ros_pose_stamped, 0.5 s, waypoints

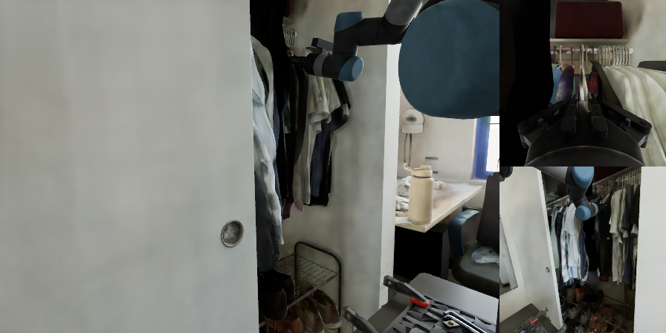R 738 -273 708, 94 0 34, 0 -100 0, 16. Camera 30 474 405, 80 -59 -12, -60 -80 -3
pose: {position: {x: 0.7383, y: -0.2734, z: 0.7084}, orientation: {x: -0.573, y: 0.001, z: -0.819, w: 0.001}}
gripper: {position: 0.0158}

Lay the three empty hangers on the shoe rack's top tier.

pose: {position: {x: 0.7389, y: -0.2737, z: 0.7177}, orientation: {x: -0.574, y: 0.001, z: -0.819, w: 0.001}}
gripper: {position: 0.0000}
